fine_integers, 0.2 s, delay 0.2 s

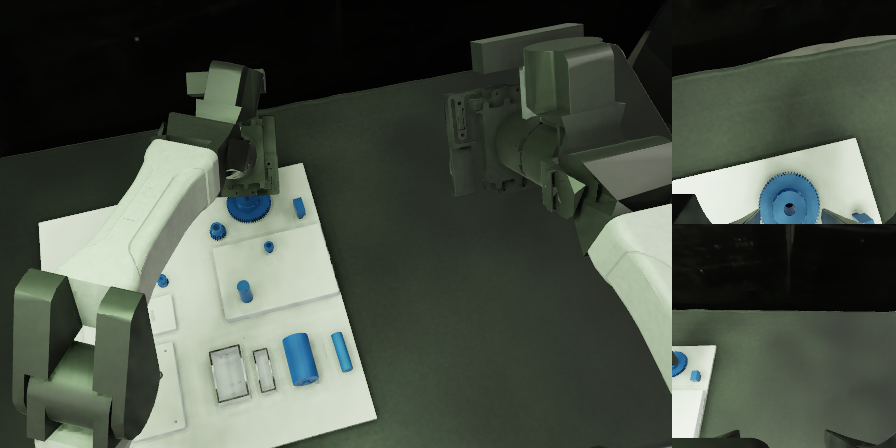R 340 -254 227, 75 0 -66, -1 -100 -1, 74. L 483 9 51, 51 -12 -85, -20 -98 1, 53. Camera -2 -2 819, 46 -11 -88, -25 -97 -1
33998,-25365,22682,-28623,190,-12852,7400,48349,868,5126,29433,-2981,8355,5269

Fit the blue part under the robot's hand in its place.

33993,-25365,22670,-28626,191,-12845,7400,48299,877,3265,29665,-3044,7974,5210
